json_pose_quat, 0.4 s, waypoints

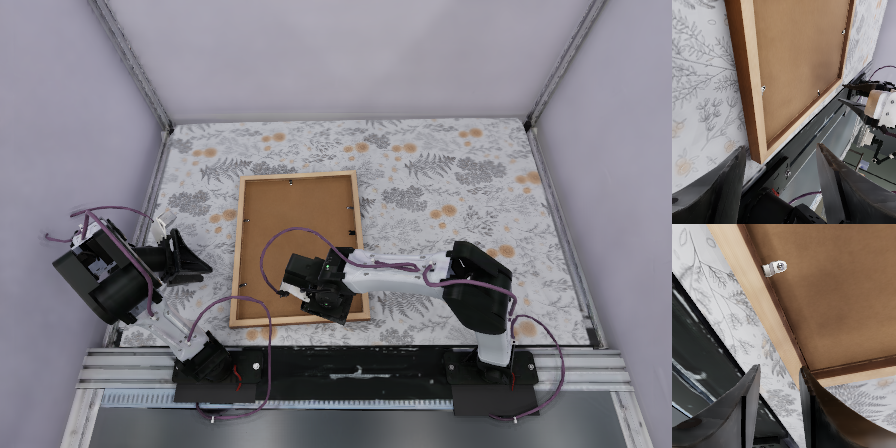R 113 30 52, 1 13 -99, 96 -28 -3, 30. L 200 351 95, 31 -77 -56, 3 -58 81, 54. Camera -158 19 959, 49 2 -87, 1 -100 -2
{"right": {"position": [0.113, 0.030, 0.052], "rotation": [0.047, -0.800, -0.597, -0.042], "gripper": 0.030}, "left": {"position": [0.200, 0.351, 0.095], "rotation": [0.450, 0.879, 0.084, 0.131], "gripper": 0.054}}

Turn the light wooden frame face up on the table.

{"right": {"position": [0.112, 0.053, 0.059], "rotation": [0.093, -0.682, -0.720, -0.089]}, "left": {"position": [0.197, 0.344, 0.093], "rotation": [0.454, 0.878, 0.085, 0.128], "gripper": 0.055}}
